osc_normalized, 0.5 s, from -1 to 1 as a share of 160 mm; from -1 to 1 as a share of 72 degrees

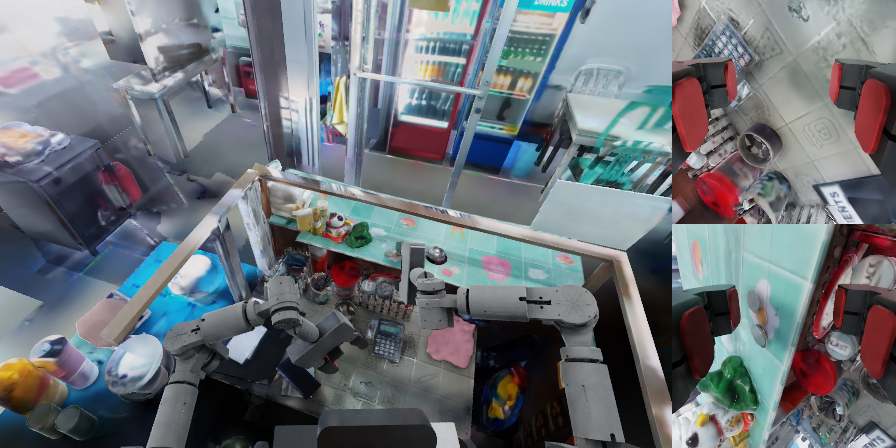R 677 -197 257, 68 -5 -73, -72 8 -69, 106. L 404 2 125, 21 -35 -91, -42 81 -41, 106. Camera -79 59 1241, 70 -2 -71, -2 -100 1

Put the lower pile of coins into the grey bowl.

[0.000, 0.000, 0.000, 0.000, 0.000, 0.000, -1.00, 0.521, -0.216, 0.310, -0.235, -0.123, 0.094, -1.00]
